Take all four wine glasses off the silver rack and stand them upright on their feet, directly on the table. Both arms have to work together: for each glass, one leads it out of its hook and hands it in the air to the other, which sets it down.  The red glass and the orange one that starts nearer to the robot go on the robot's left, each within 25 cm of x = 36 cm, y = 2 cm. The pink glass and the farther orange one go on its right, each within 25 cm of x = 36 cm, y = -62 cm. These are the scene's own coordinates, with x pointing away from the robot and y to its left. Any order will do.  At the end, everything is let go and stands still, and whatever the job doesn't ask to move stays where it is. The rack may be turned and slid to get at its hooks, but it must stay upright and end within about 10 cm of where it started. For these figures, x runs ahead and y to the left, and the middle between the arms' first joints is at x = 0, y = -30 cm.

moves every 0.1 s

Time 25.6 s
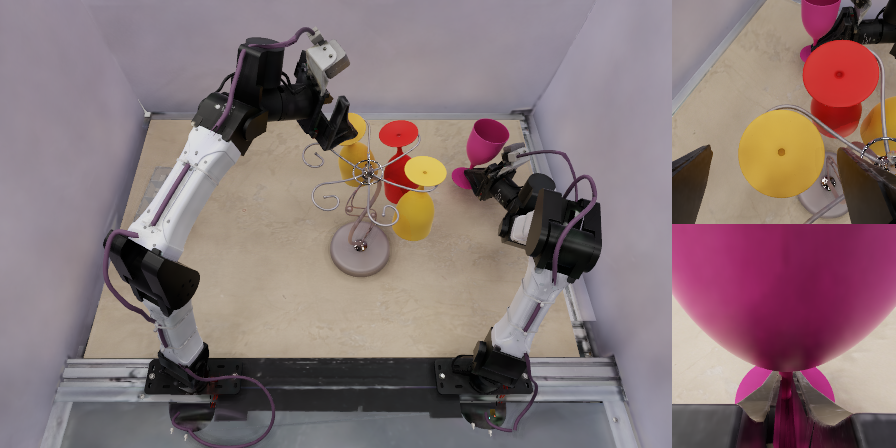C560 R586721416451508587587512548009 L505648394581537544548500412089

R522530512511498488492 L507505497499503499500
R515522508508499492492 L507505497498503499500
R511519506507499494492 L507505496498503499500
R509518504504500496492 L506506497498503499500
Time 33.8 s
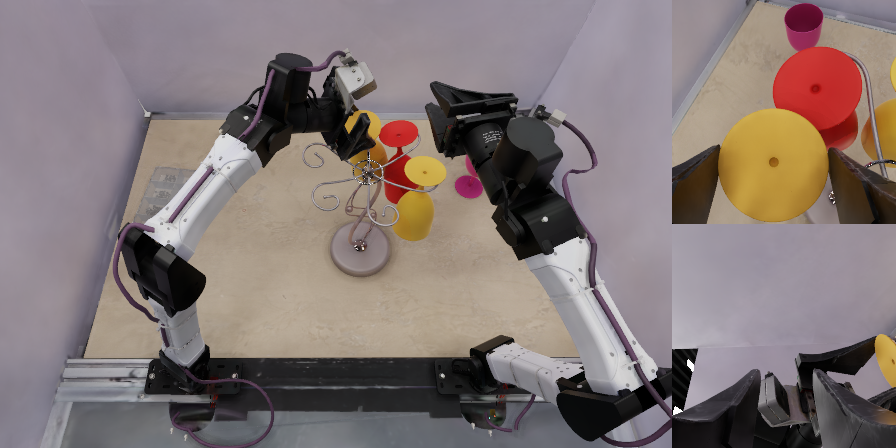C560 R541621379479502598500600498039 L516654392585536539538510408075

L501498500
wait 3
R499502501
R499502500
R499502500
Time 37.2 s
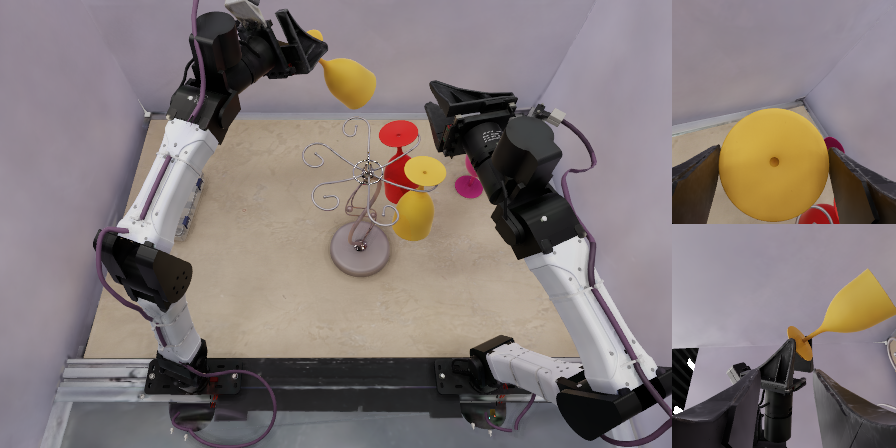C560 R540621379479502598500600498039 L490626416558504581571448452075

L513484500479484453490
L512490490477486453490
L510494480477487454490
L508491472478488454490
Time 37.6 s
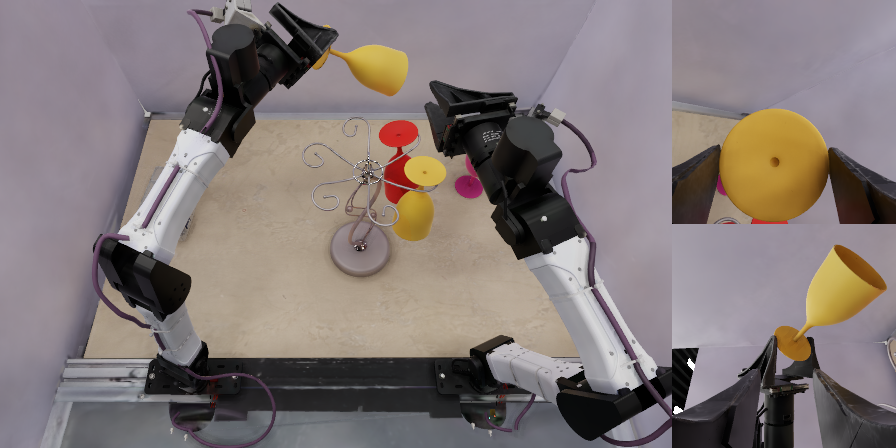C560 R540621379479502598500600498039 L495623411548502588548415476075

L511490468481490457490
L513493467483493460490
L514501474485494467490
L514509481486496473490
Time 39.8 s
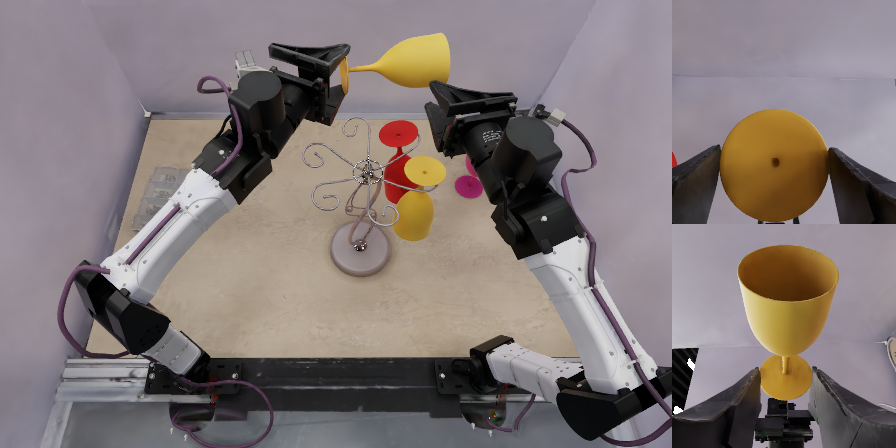C560 R540621379479502598500600498039 L504621394542500591500400500075

R490495502502510502500 L501502501
R470495501502507502500 L501502500
R457494501502505502500
R445492504502499502500 L500502501
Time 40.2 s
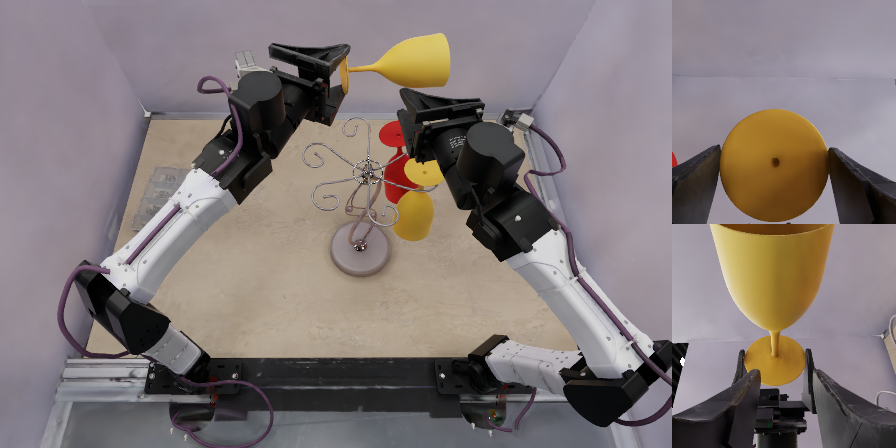C560 R526624378478504597502600496039 L504621395542500591500400500075

R438488505503495503500 L500502501
R459485521503499504500
R478485534503502504500 L501502500
R496485539503505504500
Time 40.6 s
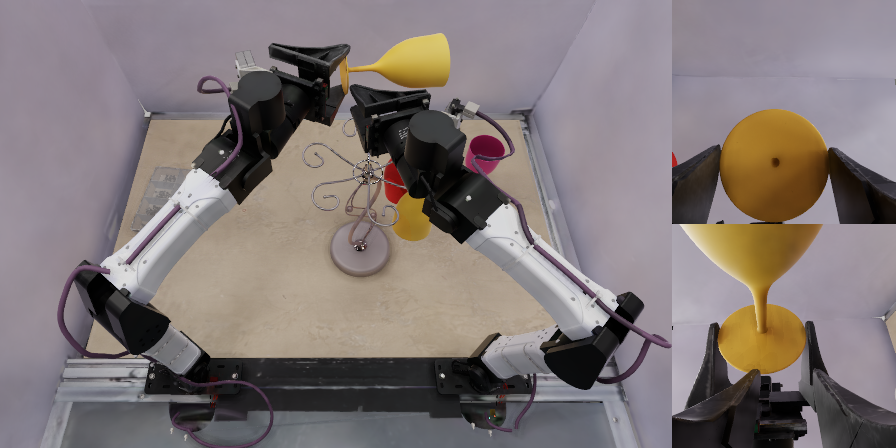C560 R510625384473506596503600495039 L504621395542500591500400500075

R504484537504505504500
R504484529504504504500 L501502500
R502484523504502504500 L502502500
R502483514504501504500 L502502500
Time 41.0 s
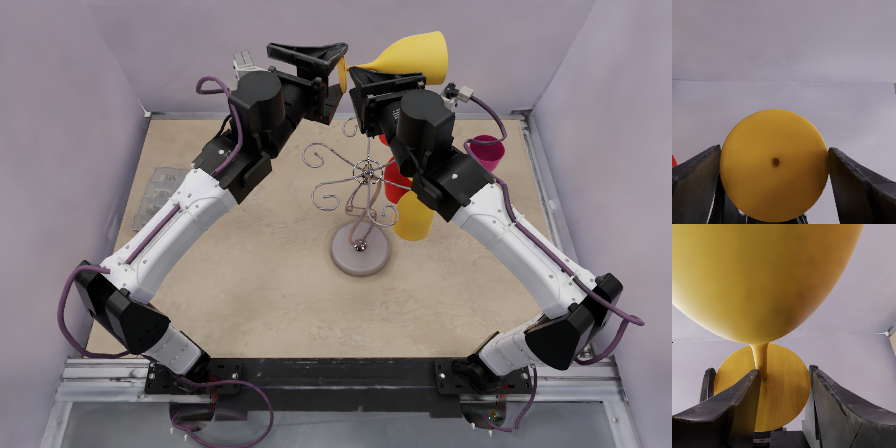C560 R510625393477505597503600495039 L503621395541500591500400500075

R504484509504501503500 L503502499
R505486505503501503500 L502501499
R504486503503501503500 L502501499
R504486503503501503500
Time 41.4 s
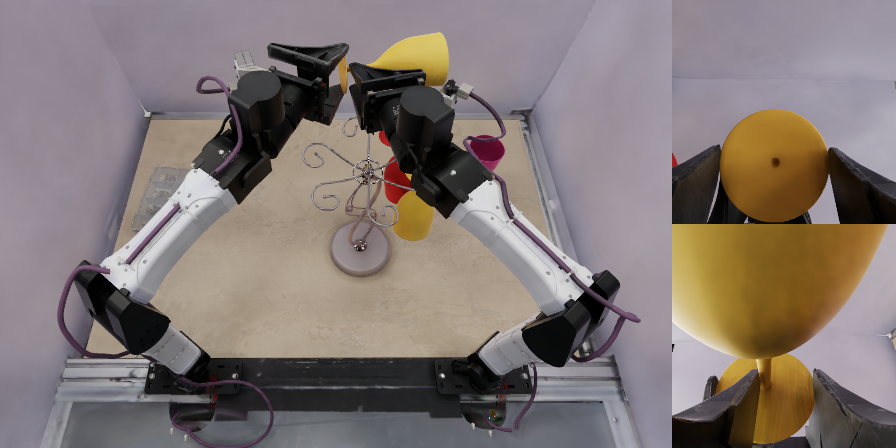C560 R510625394477505597502600496039 L504621395542500591500400500075

R504487503503501503500
R504489502503501502500
R503492501
R501496501
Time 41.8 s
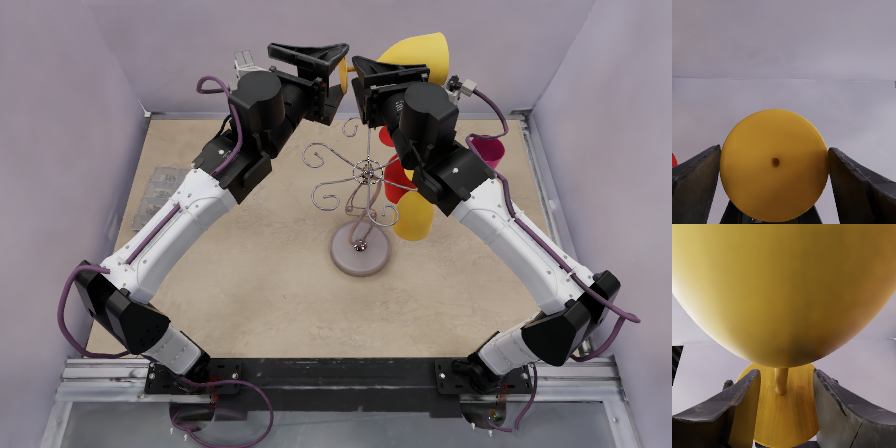C560 R511622394478502597500600498039 L504621395542500591501400500075

R500498500
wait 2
R500502500
hold
R499502500
hold
R500502500
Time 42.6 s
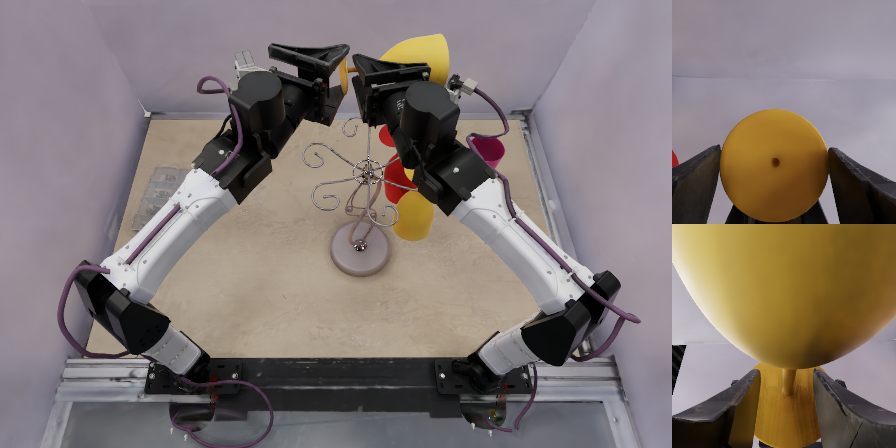C560 R511621394478501598500600499039 L504621395542501591501400500075

R500501500499500500460
R500501500499500500460
R500501500499500500475
R500500500500500501492
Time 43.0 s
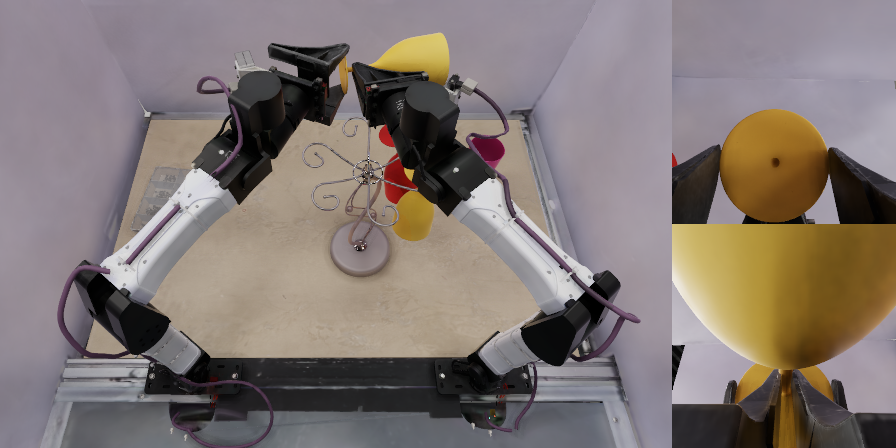C560 R511621394478501597500600499009 L504621395542500591500400500075

R500500500500500501492
R500500500500500501492
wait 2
L500501501500499501515
L500501501500499501515
L500501501500499501513
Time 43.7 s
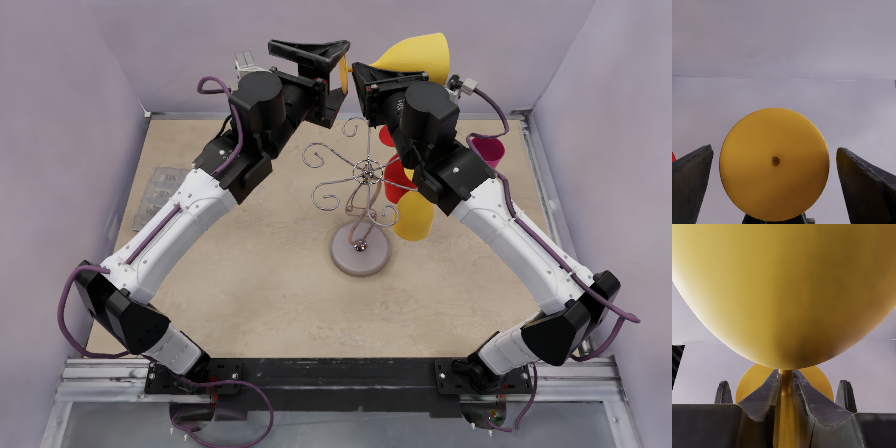C560 R511621394478501597500600499009 L504621395542500591500400500088

hold
hold
hold
hold
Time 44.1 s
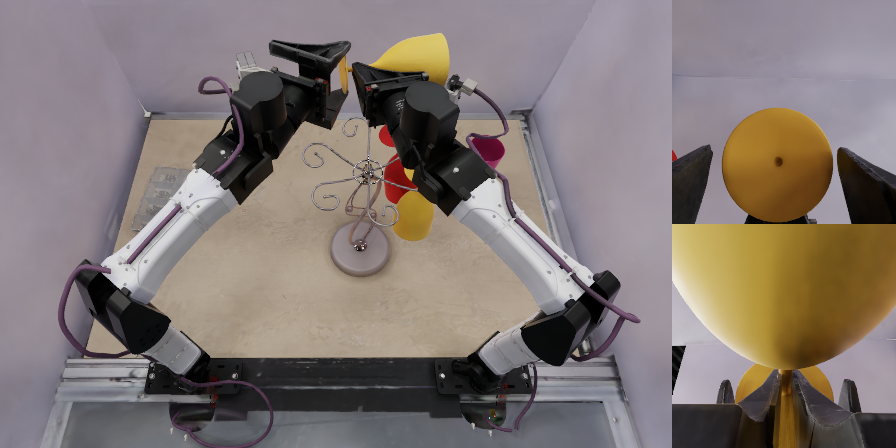C560 R511621394478501598500600498009 L504621395542501591501400501089

R503497500505494494492 L484499493500492500500
R506494500511487488492 L470499486500485500500
R522504512515486480492 L467499471500482500500
R536512520518488473492 L467496457501482499500
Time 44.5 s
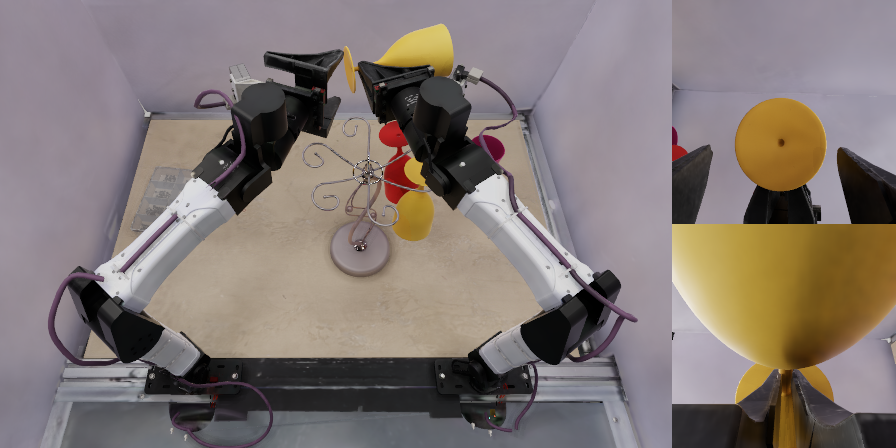C560 R516625400471500596510599503009 L500624391532503595503400502089

R548517525522490469492 L480492455502487498460
R551517526525491467492 L492496461502492498460
R549524525527491464492 L495502480500494500463
R545531525527491463492 L496510494499495501489
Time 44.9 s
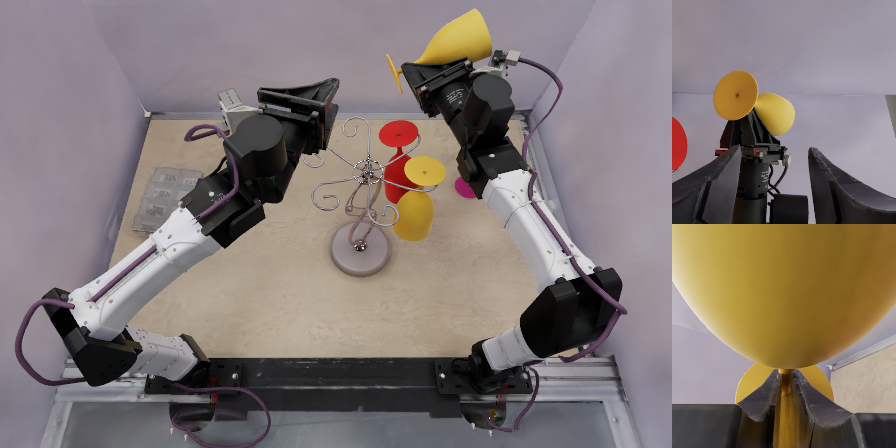C560 R537635412467494594537591518009 L500620378527499596501400499044

R535548523526492461492 L494509501499496501493
R528563522523492461492 L494508502499497501500
R518573514522492461492 L496506501
R513571509523492462492 L496505500
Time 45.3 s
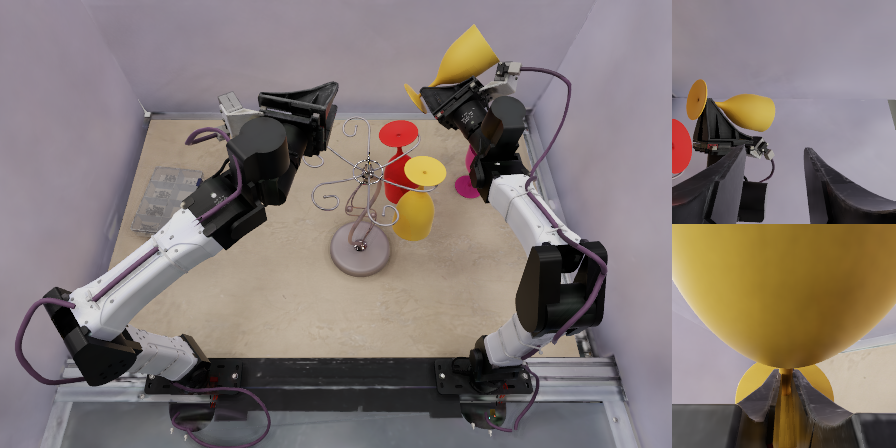C560 R548659419460495591563571532009 L499621379525500597502400500040

R508569503524492462492 L497504499
R506567501525492463492 L497501499
R506567500525493463492 L496496498
R507569500525493463492 L496494498
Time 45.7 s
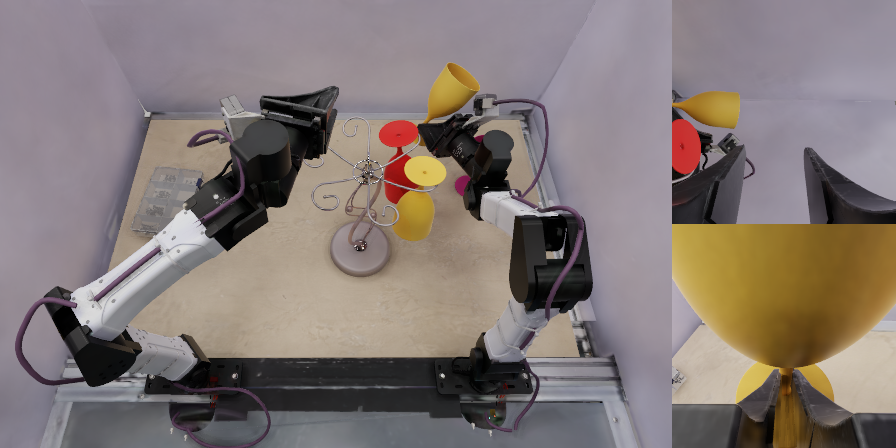C560 R551685420451497587578543545009 L499623379524501597503400501040

R508573499523494465492 L497495498
R508576498520494467492 L498497500
R507572497516495472492
R506566497513496476492 L501501502
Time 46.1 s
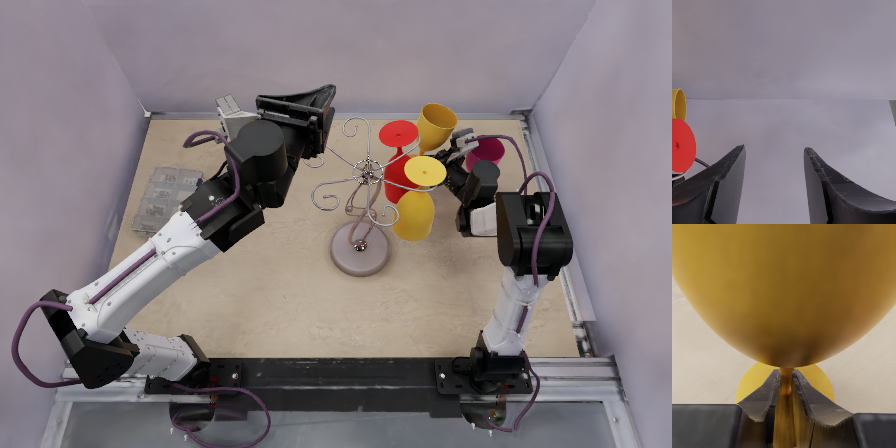C560 R553714419445504584583516553009 L498622378524500597502400500040

R505550497511496482492 L501501502
R504539498509497487492 L501501502
R503527498508498491492 L501501501
R502521498506499494492 L501501501
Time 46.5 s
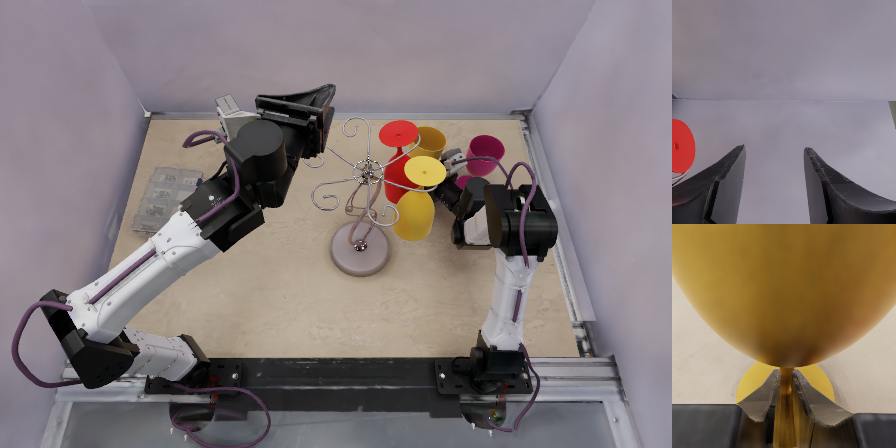C560 R554728419444508582583506556009 L498622378524500597502400500040

R501516498504499496492 L501501501
R501514499503499497492 L501502501
R501508499502499498492 L502502501
R501503500502499498492 L501501501
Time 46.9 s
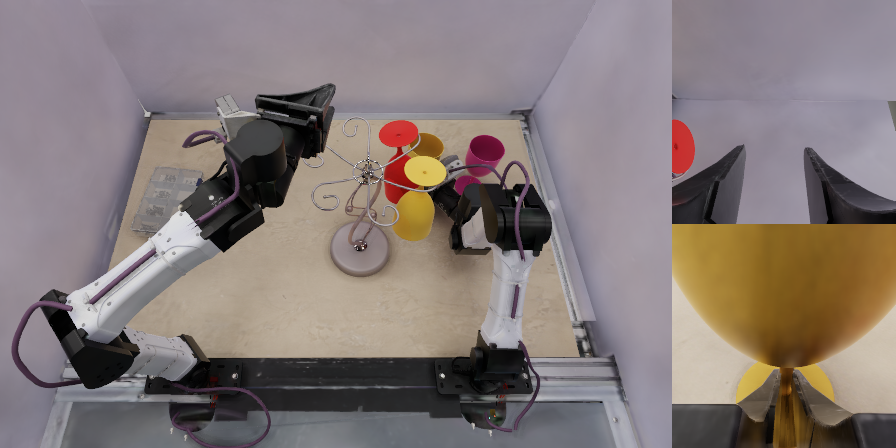C560 R554733418443507582582503557009 L498621378524500597501400500040

R501503500 L502502501
R501503500 L502502501
R501503500 L502502501
R501503500 L502502501
R501503500 L501502501
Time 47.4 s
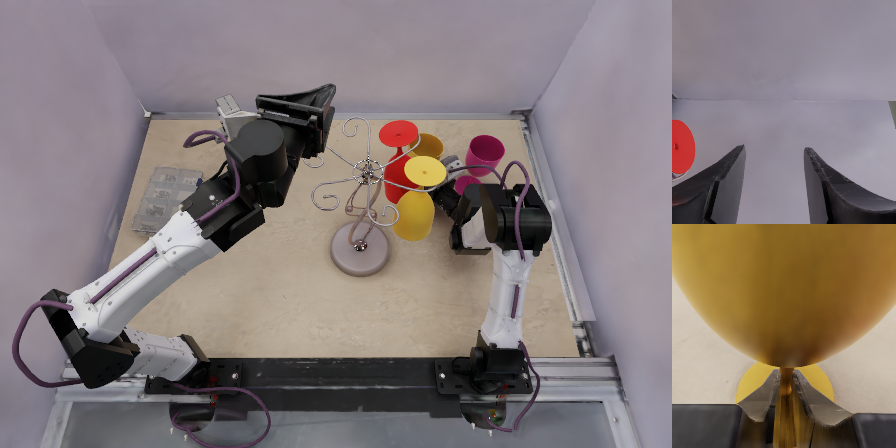C560 R554733418443507582582503557009 L498622378524500597501400500040

R501503500
R501502501
R501502501
R501502501
